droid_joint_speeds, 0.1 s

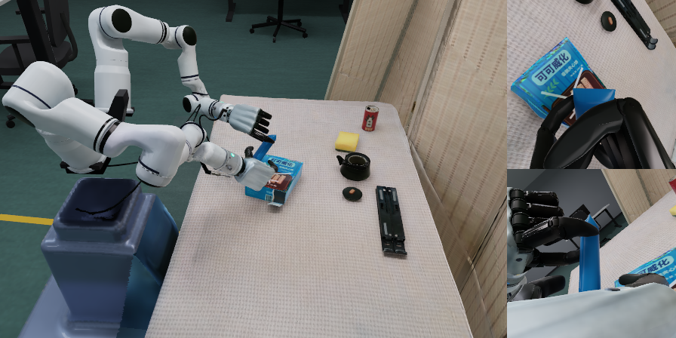R joints 67 -101 34 -92 11 47 0, 405 108 134, 15 99 2, 77 -10 -63, 58, tips -13 88 133, -21 136 149, -28 76 93, -40 83 74, -56 82 64. L joints -36 -90 -2 -76 99 80 57, 435 149 163, 57 -26 -78, 36 -78 52, 36, tips 22 92 122, 39 121 144, 35 79 83, 45 82 66, 66 81 64. Camera 428 -874 854, -3 79 -62, 100 4 0

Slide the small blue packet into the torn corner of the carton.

[0.00, 0.00, 0.00, 0.00, 0.00, 0.00, 0.00, 0.85, 0.027, 0.083, -0.104, -0.012, -0.138, -0.023, 0.000, 0.000, 0.000, 0.000, 0.000, 0.000, 0.000, 0.000, 0.000, 0.00, 0.00, 0.00, 0.00, 0.00, 0.00, 0.00, 1.00, 0.000, 0.000, 0.000, 0.000, 0.000, 0.000, 0.000, 0.000, 0.000, 0.000, 0.000, 0.000, 0.000, 0.000, 0.000]
